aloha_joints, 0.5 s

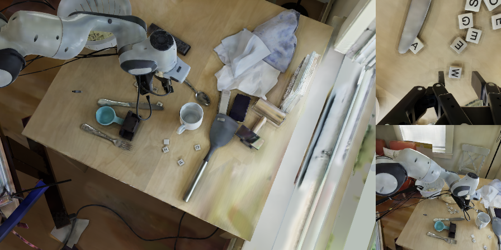R joints 6 55 -15 -78 16 131 -7, 726 -60 32, 0 1 -100, 9 100 1, 42. Camera 572 -611 1395, 12 26 -96, 92 -39 1
[0.107, 0.967, -0.260, -1.366, 0.279, 2.290, -0.114, 0.48]

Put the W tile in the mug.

[0.117, 0.961, -0.270, -1.382, 0.282, 2.294, -0.114, 0.48]
